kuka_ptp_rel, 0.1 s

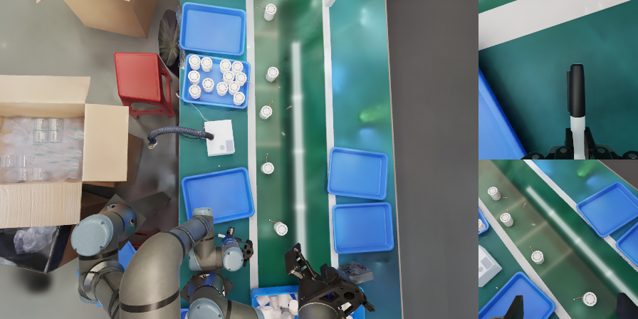R joints -71 -54 -111 -77 83 17, 376 -277 626, 49 3 -87, 0 -100 -3, 88. L joints -138 -126 -130 -15 90 17, 196 -194 62, 0 0 -100, -91 -40 0, 13. Camera 377 51 1242, 12 -5 -99, 62 -78 12

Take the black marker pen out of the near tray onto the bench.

L: PTP_REL {A1 -0.03, A2 -0.99, A3 0.16, A4 0.85, A5 0.00, A6 -0.04}
L: GRIP(0.3)
